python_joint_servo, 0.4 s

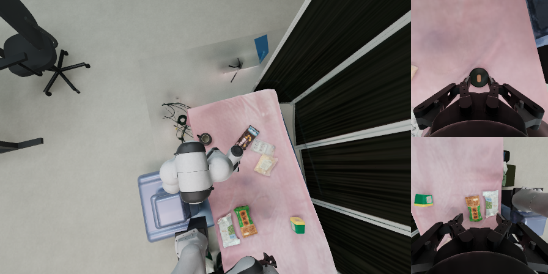R joints 0 -41 0 -154 0 112 45, 321 -249 314, -2 0 -100, -100 0 2, 85. L joints -36 3 32 -166 -44 162 96, 312 237 42, -4 -19 -98, -97 23 0, 45. Camera 140 240 1273, 3 18 -98, 99 -17 0
right.servo_j([0.008, -0.722, 0.001, -2.696, 0.003, 1.950, 0.787])
right.gripper.move(0.085)
left.servo_j([-0.626, 0.053, 0.550, -2.895, -0.772, 2.824, 1.684])
left.gripper.move(0.045)

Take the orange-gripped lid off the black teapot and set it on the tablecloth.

left.servo_j([-0.627, 0.043, 0.550, -2.901, -0.760, 2.820, 1.682])
